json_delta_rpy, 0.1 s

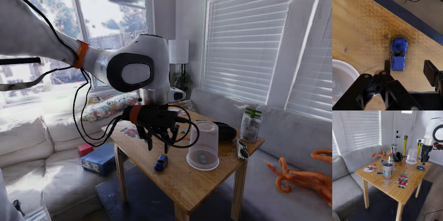R 421 -115 71, 0 0 -100, -45 89 0, 54. Camera 126 -458 399, 65 66 -39, 71 -71 -2

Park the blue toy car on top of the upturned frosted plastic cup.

{"arm": {"rotation": {"roll": 0.0, "pitch": -0.1, "yaw": 0.3}, "grip": 0.61}}
